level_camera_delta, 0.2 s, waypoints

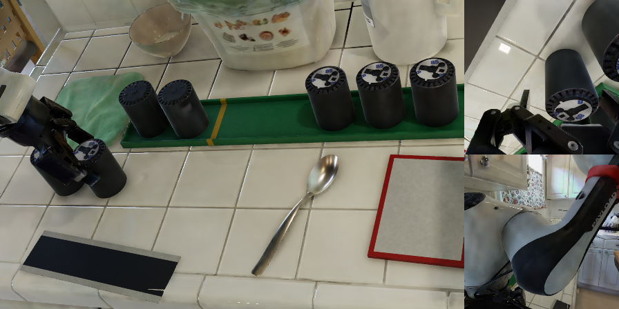R -438 644 677, 35 93 8, -27 1 96, 88. Camera 708, -23 70 68, 95 31 0

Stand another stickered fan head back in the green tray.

R496503503501500503460
